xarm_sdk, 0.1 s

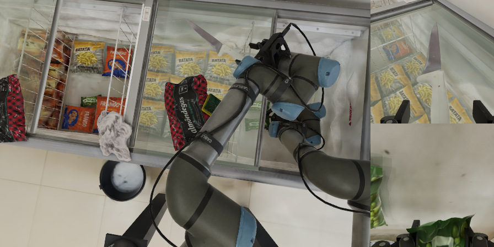R 634 -258 74, -21 54 -81, -97 -23 9, 51. L 821 -37 537, 40 65 -65, 85 -53 0, 76. Camera 462 83 1343, 9 7 -99, 14 -99 -6
right.set_servo_cartesian([634.1, -257.8, 74.2, 173.5, 34.9, -80.5])
right.set_gripper_position(495)
left.set_servo_cartesian([820.5, -36.7, 537.1, -179.6, -49.8, 57.9])
left.set_gripper_position(742)

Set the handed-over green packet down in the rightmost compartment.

right.set_servo_cartesian([633.5, -259.1, 72.1, 173.5, 34.9, -80.5])
right.set_gripper_position(102)
left.set_servo_cartesian([820.0, -37.0, 533.6, -179.4, -49.9, 57.7])
left.set_gripper_position(710)
